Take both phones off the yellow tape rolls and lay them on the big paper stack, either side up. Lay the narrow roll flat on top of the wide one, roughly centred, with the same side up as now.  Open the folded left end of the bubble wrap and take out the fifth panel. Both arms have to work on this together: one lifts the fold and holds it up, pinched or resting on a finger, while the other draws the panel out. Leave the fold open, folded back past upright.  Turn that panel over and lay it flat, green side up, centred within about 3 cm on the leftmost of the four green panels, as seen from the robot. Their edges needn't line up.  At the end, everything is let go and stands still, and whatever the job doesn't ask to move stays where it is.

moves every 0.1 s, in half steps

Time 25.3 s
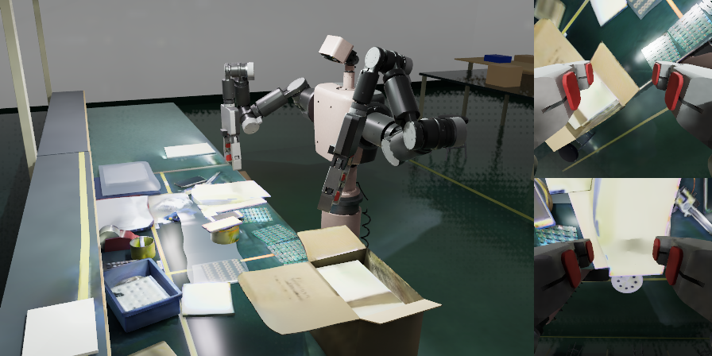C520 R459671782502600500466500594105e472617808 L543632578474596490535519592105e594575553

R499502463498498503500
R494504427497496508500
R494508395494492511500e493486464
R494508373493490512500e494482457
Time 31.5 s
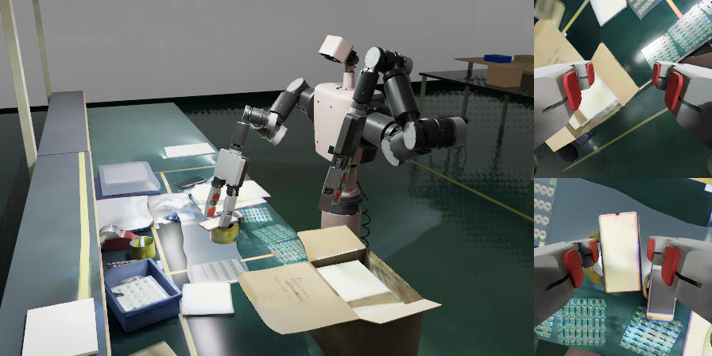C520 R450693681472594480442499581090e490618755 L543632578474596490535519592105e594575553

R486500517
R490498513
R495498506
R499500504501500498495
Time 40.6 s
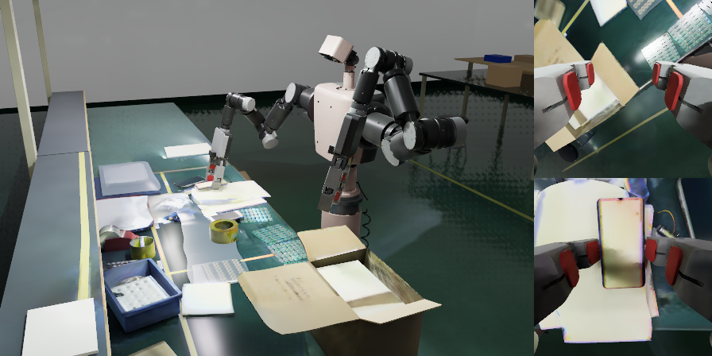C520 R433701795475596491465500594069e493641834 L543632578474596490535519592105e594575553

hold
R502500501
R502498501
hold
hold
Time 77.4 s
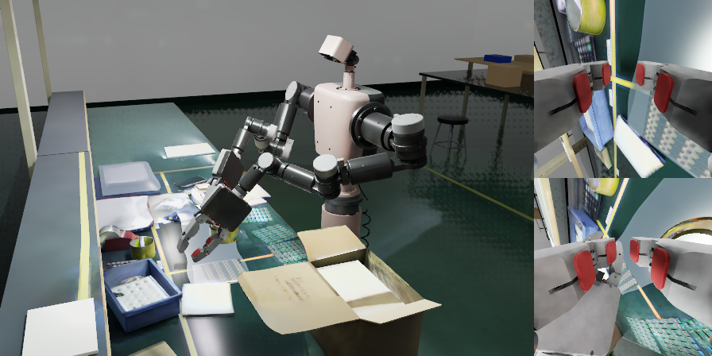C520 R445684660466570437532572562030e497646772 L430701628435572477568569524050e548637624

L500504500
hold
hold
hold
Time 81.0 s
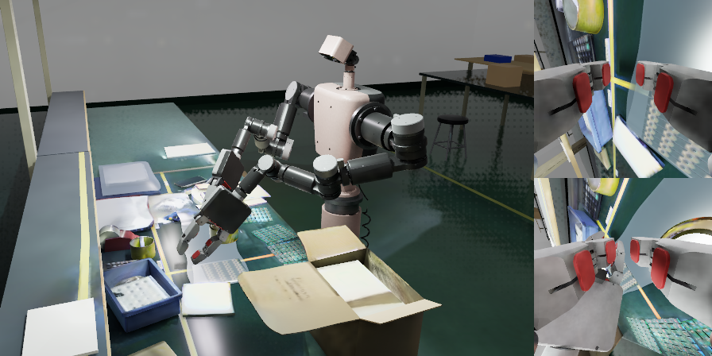C520 R445684660466570437532572562031e497646772 L430702628434572477568570524050e549638624

L505502491
L503500492
L502500491
L501494496
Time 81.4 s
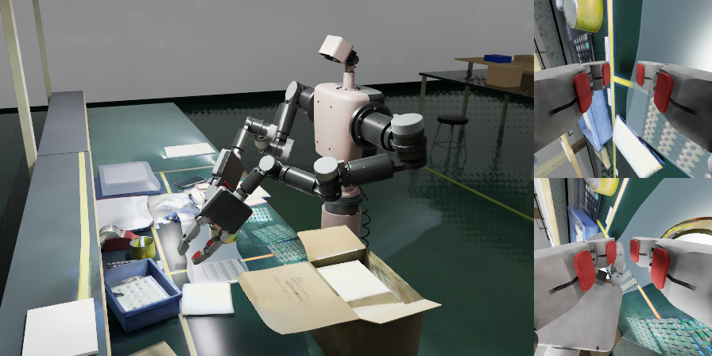C520 R445684660466570437532572562030e497646772 L431702627434572477568570523050e549638623

L501488498
L501480496
L501474496
L502468494
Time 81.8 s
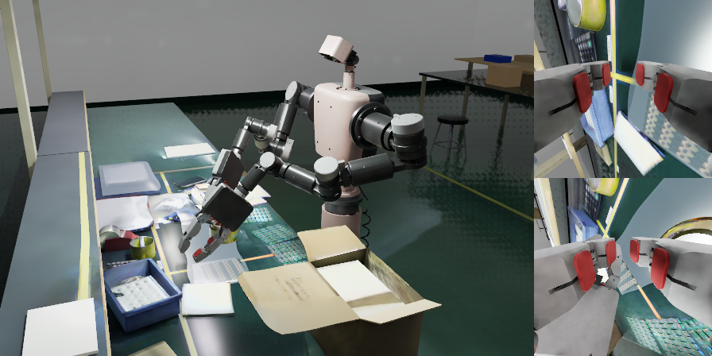C520 R445684660466570437532572562029e497646772 L432698626435572476568569524050e548638621

L502464491
L503458487
L505454484
L508454481
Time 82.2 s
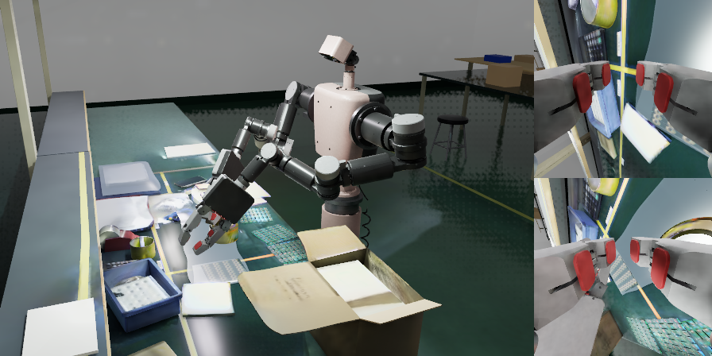C520 R445684660466570437532572562030e497646771 L433689623435572476568569523050e547635618

L511454476
R512506479497496500500 L522456469
R524512457494494501500 L529460464
R533518442492492504500 L534466458e503494441
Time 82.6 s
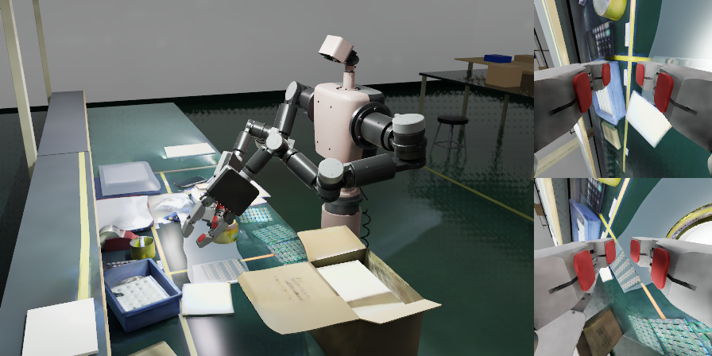C520 R447684655467568434530573561031e498647771 L437680617434572476568570523050e547634612

R539522431489490504500 L534468453e507492434
R543526430490492503500 L531476451
R542524428490492503500 L526480457
R542524428492490504500 L516490477
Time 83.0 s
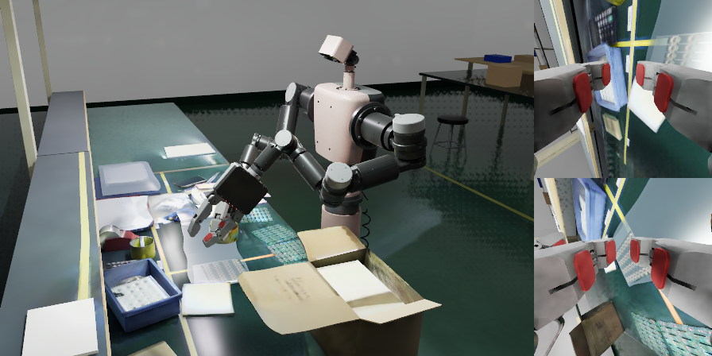C520 R457689637470560426523580556030e505649767 L444675607434572476568570524050e549634601

R540524430492490504500 L504498495
R532528444493494502500e530502478
R524532460496496502500e528502481 Le499492489
R517536472 Le499492489
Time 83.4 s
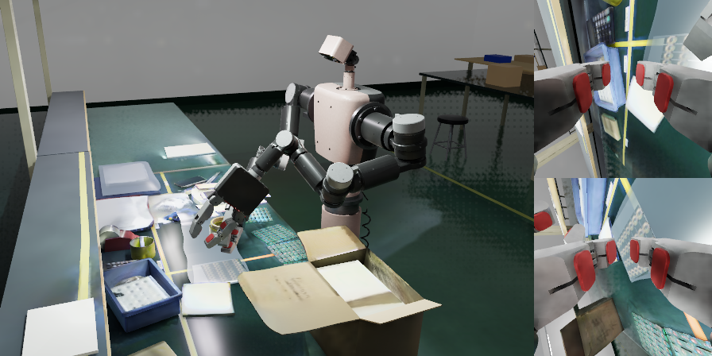C520 R463694626473556422519583553029e509649763 L445676608435572477568569524050e549634600

R509540482
R506536487
R504528488
R502516494
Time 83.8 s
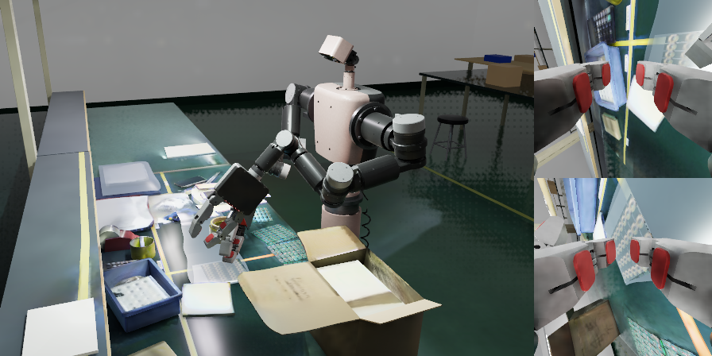C520 R464702623473556422518583553030e512649761 L445675607435572477568569523050e549634600

R500504500
hold
hold
hold
R499486504
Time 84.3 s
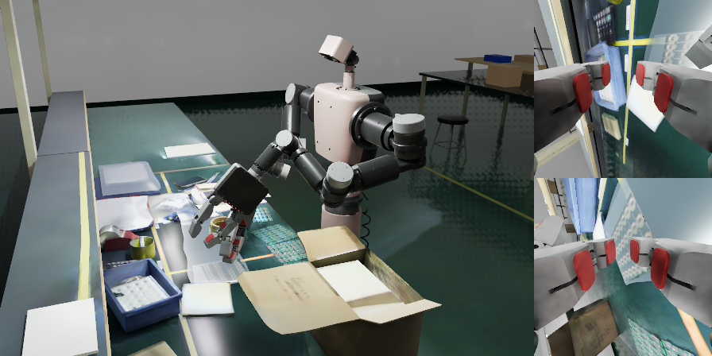C520 R464702622473556422518583553030e512649761 L445675607435572477568569524050e549633599

R497474508
R485468529
R473462550
R468462559
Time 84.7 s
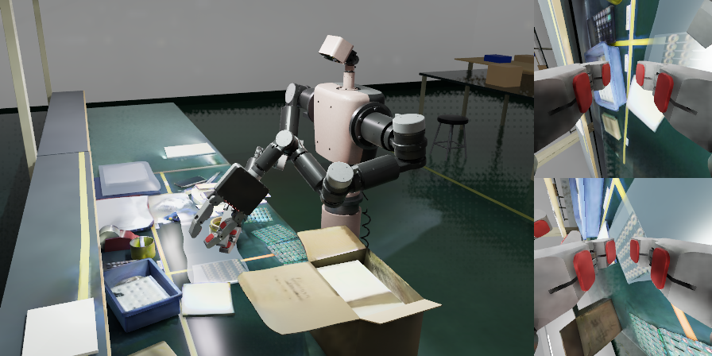C520 R460695631473556422519583553030e508651766 L445675607435572477568569524050e549633600

R465462564500502500500
R461468571507506498500 L494518526
R460472573511510496500 L489534553
R458470572514512496500e486488499 L487542568
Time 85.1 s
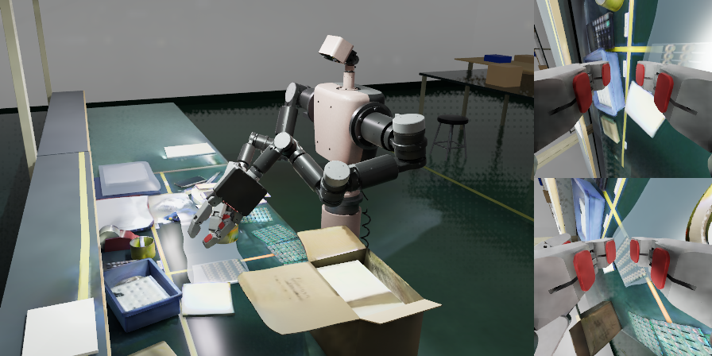C520 R452688647470562428524578557030e502651772 L443679614434572476567570524050e548634604

R459472574515514494500e485482490 L487550577
R466474562512512494500 L486550573498502499500
R471478553511510496500 L482550568
R483488528504506498500 L475550541
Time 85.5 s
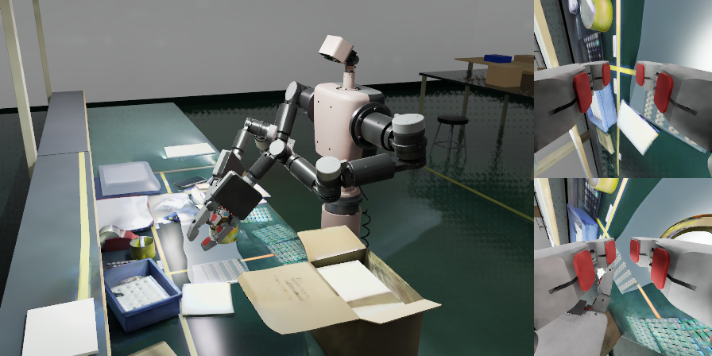C520 R445684659467569436532572562030e498647771 L439690628434572477568570523050e547636615

R496494505 L469552519
L471546505
L473536499
L474522497e508508532
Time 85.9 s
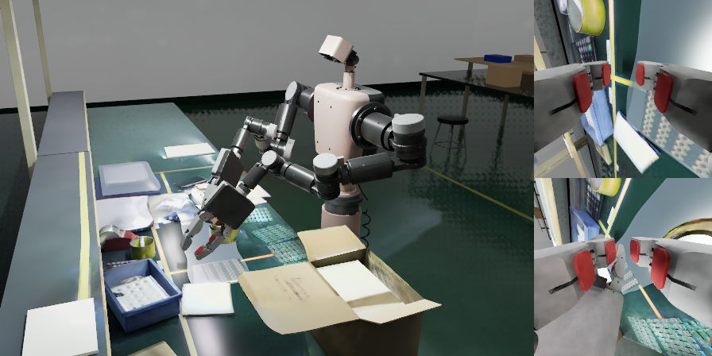C520 R445683659466569436532572561030e498647771 L432699629434572476568570523050e547636620

L478514493e508508532
L491516495
L500512500
L501510498
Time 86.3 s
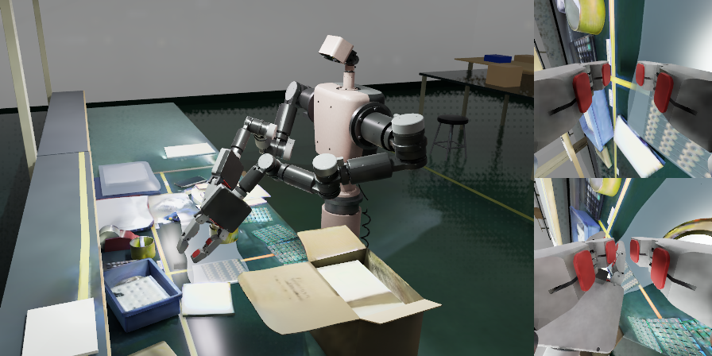C520 R445683659466569436532572561030e498647771 L430701628434572476568570523050e548637624

L502508497
L503504492
L503502490e508512499
L502500491e508512499
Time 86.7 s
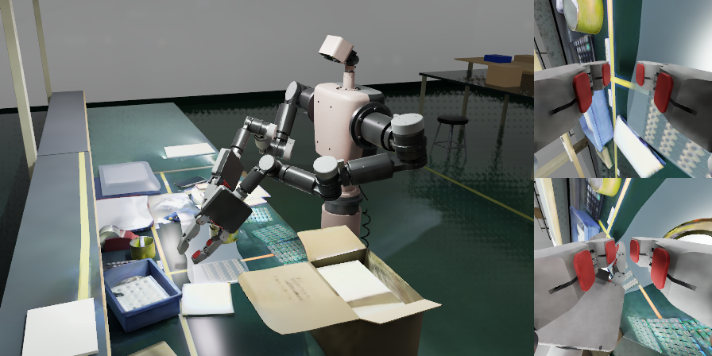C520 R445683659466569436532572561030e498647771 L431702628434572476568570523050e549638624

L505502494
L502502494
hold
hold
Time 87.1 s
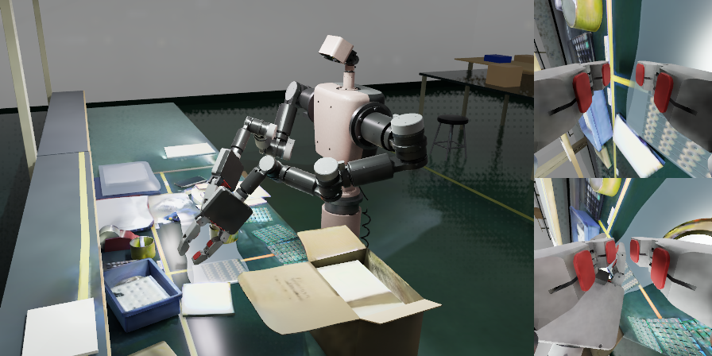C520 R445683659466569436532572561030e498647771 L431702627434572476568570523050e549639623

hold
L501500498501502498500
L502498497
L502498491
L501500493
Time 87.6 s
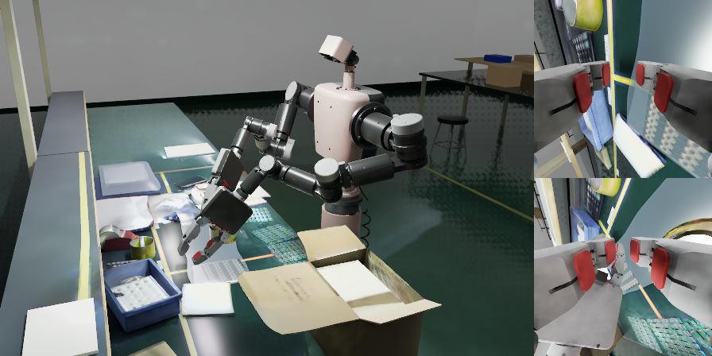C520 R445683659466569436532572561030e498647771 L431702626434572477568569523050e549639622

L502500494
L504500495
L502494497
L500488497
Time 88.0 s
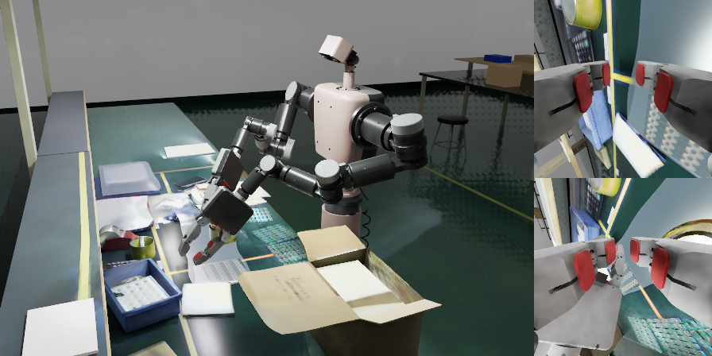C520 R445683659466569436532572561030e498647771 L432702625435572477569569523050e550639621

L500480497
L502476497
L502468494
L502462491
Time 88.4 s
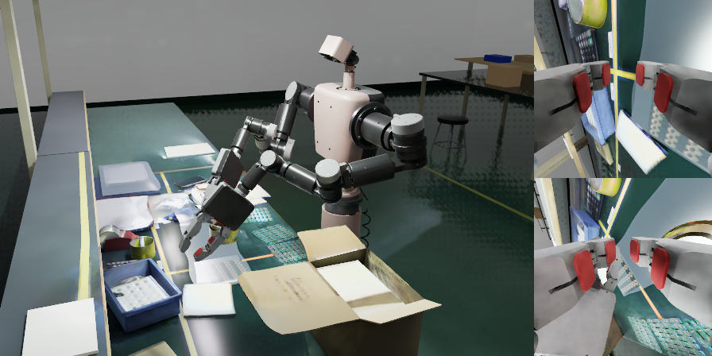C520 R445683659466569436532572561030e498647771 L433697624435573477569569523050e549638619

L502458488
L502454484
R511508476499498502500 L509452479
R523512455496494502500 L514452476e494486459
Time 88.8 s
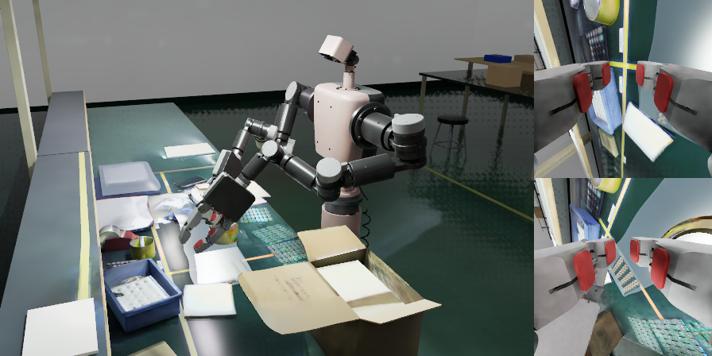C520 R446684656467568435531573561030e499647770 L435687620435573478569569523050e547635615

R536518439493490502500 L521456471e499490450
R540520427489490504500 L524456463
R543520424489490504500 L531464458
R543524427492490504500 L534468453
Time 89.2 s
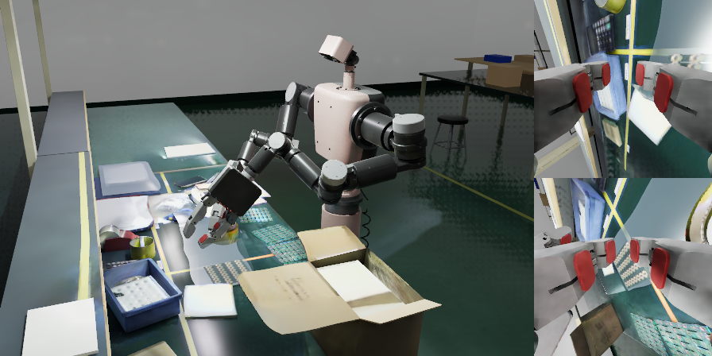C520 R455688640470562428524578557030e504649767 L440678611435572477569569523050e548634606

R544524425492490504500 L532476454e514498444
R544524425492490504500 L528480458e514494444
R536526439493492502500 L516490474
R527532453496494502500 L502494491
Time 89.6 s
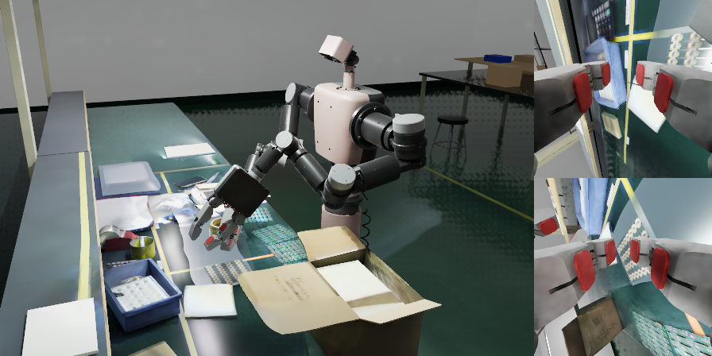C520 R463693626474557422518582554030e508648762 L446676604435573477569569523050e550634598

R515538468
R509540479
R507538488
R506530489
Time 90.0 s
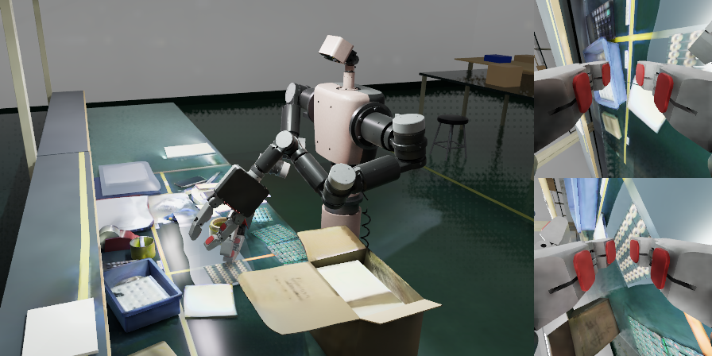C520 R465701621474557422517582554030e511647759 L446676604435573477569569523050e550634598

R503516492
hold
hold
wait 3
R500504500
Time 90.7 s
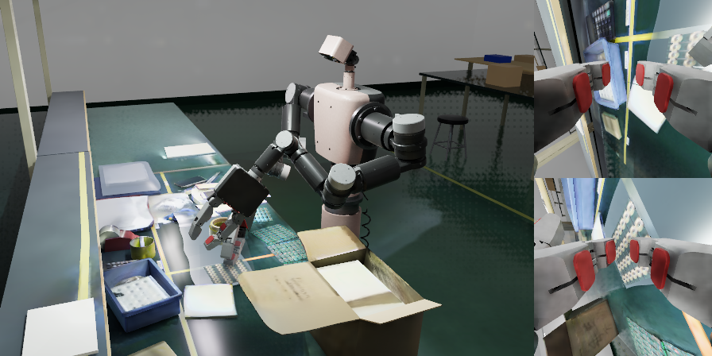C520 R465702620474557422517582554030e512647759 L446676604435573477569569523050e550634598

R500504500
R500504500
R500506500
R500500500
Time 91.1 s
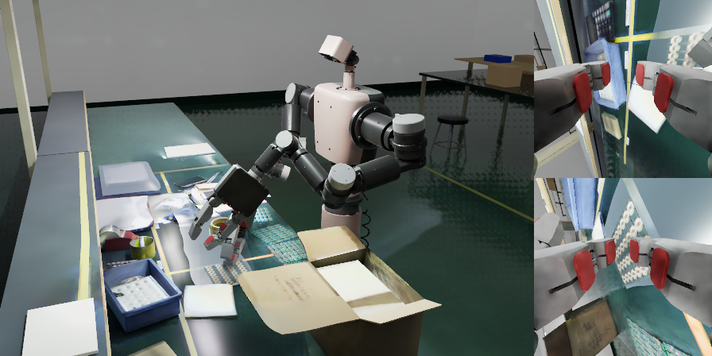C520 R465703620474556422517583554030e512647759 L446676604435573477569569523050e550634598

R500500500
hold
hold
R500506500
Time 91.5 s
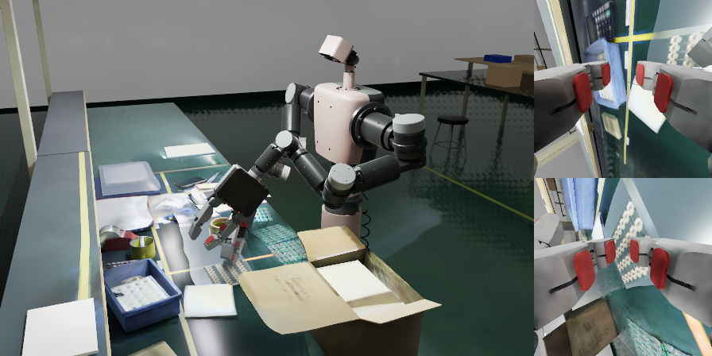C520 R465703620474556422517583554030e512647759 L446676604435573477569569523050e550634598

R500510500
R513506516503496500500
R528502530503490500500
R534502537503486500500
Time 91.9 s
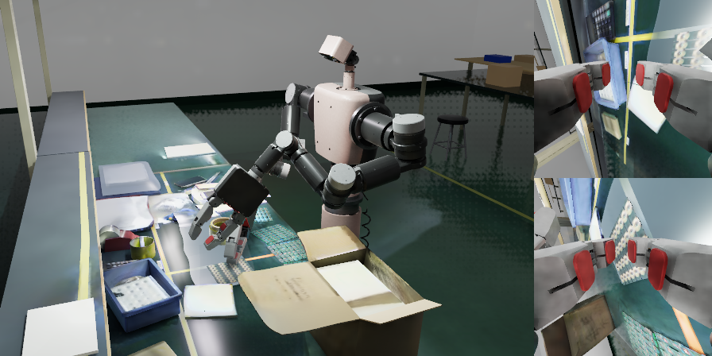C520 R468703623477557421516582555029e511649762 L446676604435573477569569523050e550634598

R538504545506486499500
R540502547506486499500
R539502544506486499500
R539502544506486499500e512522527
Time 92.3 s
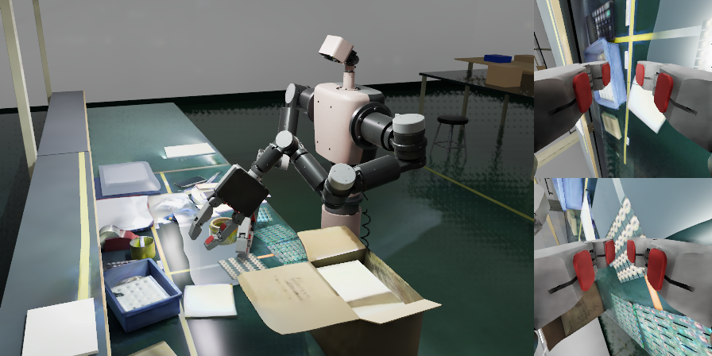C520 R478704634487561422509579561028e507654772 L446676604435573477569569523050e550634598

R541502545506486499500e521524522
R537502540505488497500
R529500534504490498500
R513500518e512510507
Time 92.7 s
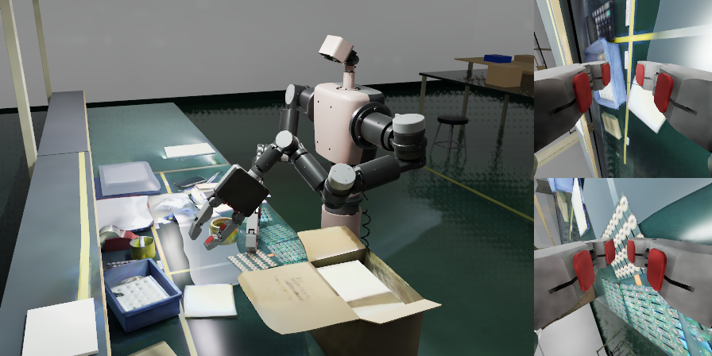C520 R485704642494564423504577564029e508657776 L446676604435573477569569523050e550634598

R502500504e517508498
R501500498
hold
hold
R500488500 L510500475
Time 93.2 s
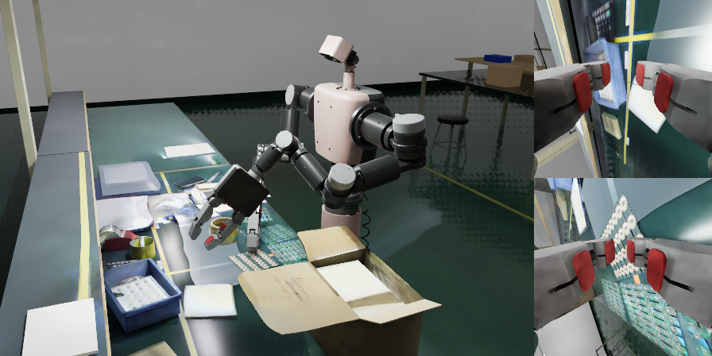C520 R485704642494564424504577564029e510657775 L446675604435572478569569523050e551634597

R499476502 L521498448
R485472503497506500511 L528498430
R471470505496514502510e532510492 L531502422
R468474505494520501520e548516487 L532504418e545504431
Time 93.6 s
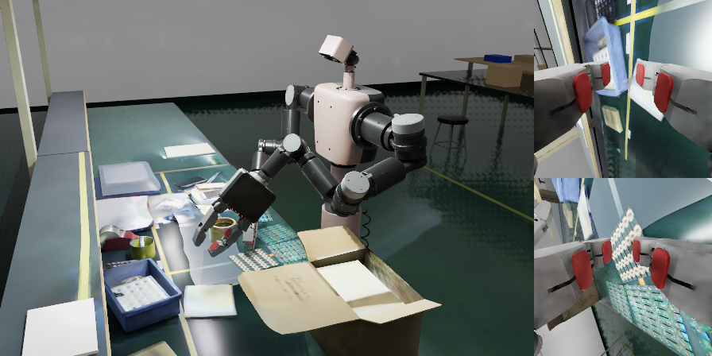C520 R481699643488563423508578563048e513658774 L451675589435572478569569523050e556636587

R469480504493524499518 L532508421e549502432
R466482504494526501523 L531502474
R466482504494526501517 L529498531
R476494504494518501512 L540508560504496495506
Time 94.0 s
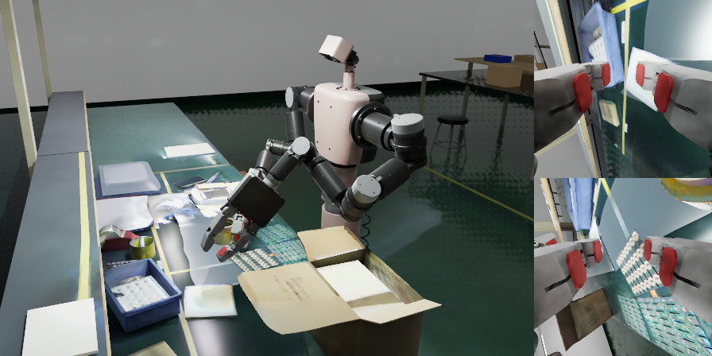C520 R473695645473559424519580556079e522661773 L459676586436573477569568524052e560637583

R481508505497510500506 L553520568506490489506
R486514504 L565532567505484484512
R493514502 L577540561506480479510
R497512500 L578540559507478478513e468490554
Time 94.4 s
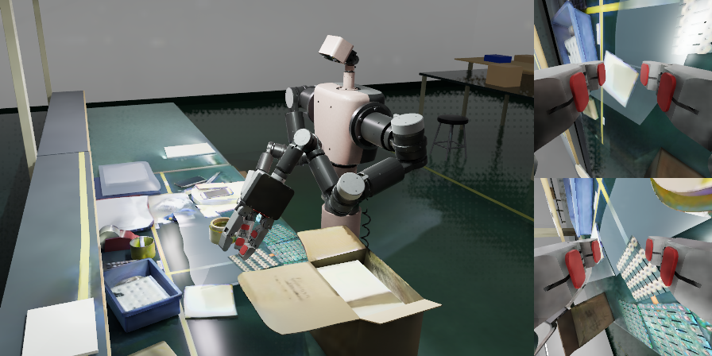C520 R471697645471558424521581555084e524661773 L472682598447581473573559535066e554638593

R500508500 L576542558510478477510e472490552
L568536549508482481510
L562532544506482482507
L533518526503492490500
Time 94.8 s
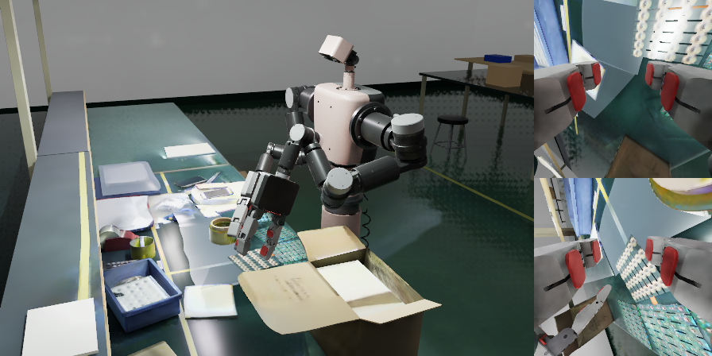C520 R471698645471558424521581555083e524662774 L488690609465589471574545551083e550637604

L507504508
hold
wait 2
L497518490
L494538482500504500500
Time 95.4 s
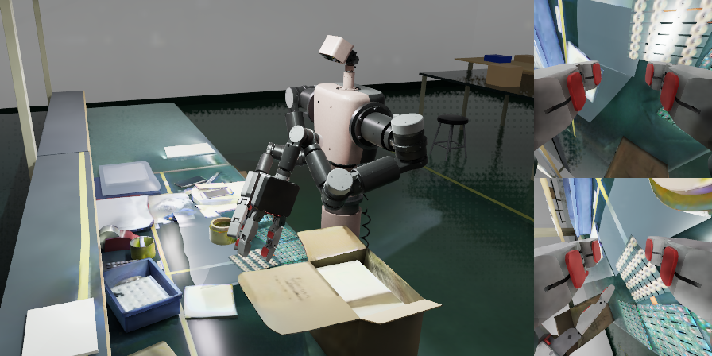C520 R471698645471558424521581555084e524662774 L488693610466590473574544550083e551638604

L495542481
L496540482500504500500
L499532492
L502526497
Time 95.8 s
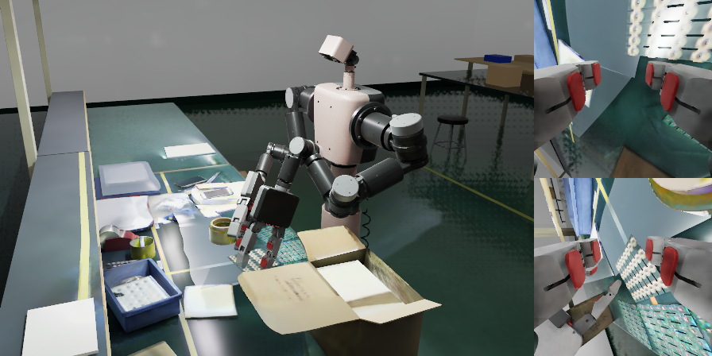C520 R471698645471558424521581555084e524662774 L487701607465590473576544548083e555642600

L501516498
L501510498
L500504500
hold
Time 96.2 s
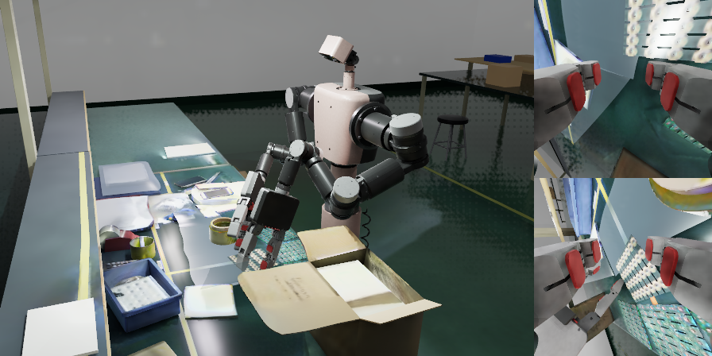C520 R471698645471558424521581555084e524662774 L487703607465590473576544548083e556643600

hold
hold
L500502500
hold
hold
hold
hold
hold
L500502500
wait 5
L500498500
L499496502
L494498508
L492500514
L493500512
L493502509
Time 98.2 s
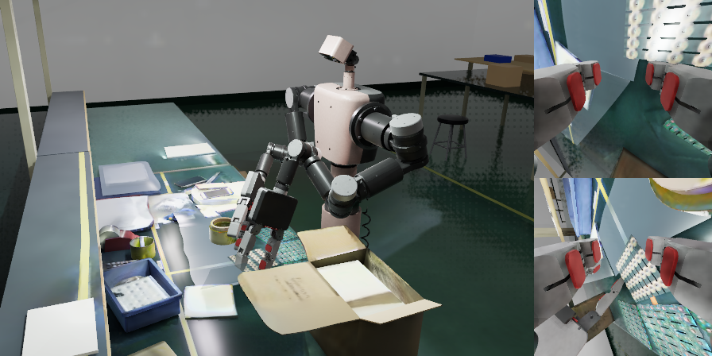C520 R471698645471558424521581555084e524662774 L486703608465590473576544548083e555643601

L495502506
L500500500500500500500
L500500500500500500500
L495500506
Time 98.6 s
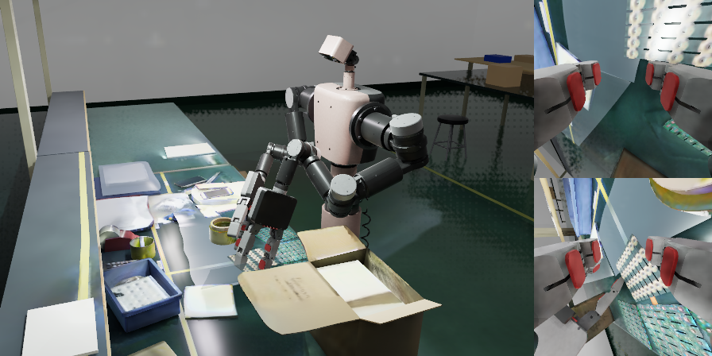C520 R471698645471558424521581555084e524662774 L486702608465590473576544548083e555642601

hold
hold
L499500504
L497498508
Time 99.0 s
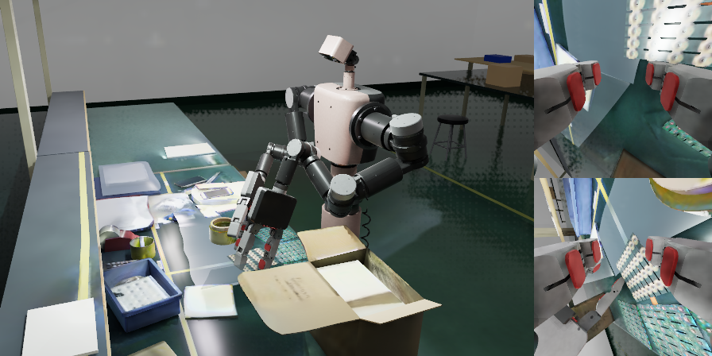C520 R471698645471558424521581555084e524662774 L485703609465590473576544548083e555642602

L498500503
hold
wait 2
L499500504
L497500508
